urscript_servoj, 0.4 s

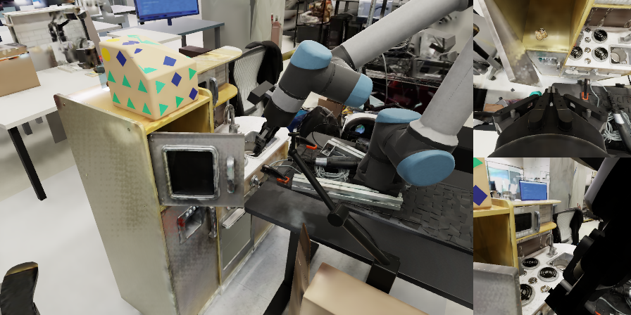R joints -145 -103 138 -145 -100 27, 280 309 430, 39 6 -92, 12 -99 -2, 1. Camera -86 940 869, 48 -69 -54, -82 -57 0
servoj([-2.5267, -1.8022, 2.4020, -2.5389, -1.7452, 0.4638])
rq_move(251)

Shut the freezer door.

servoj([-2.4549, -1.7696, 2.2800, -2.3398, -1.7499, 0.6249])
rq_move(254)
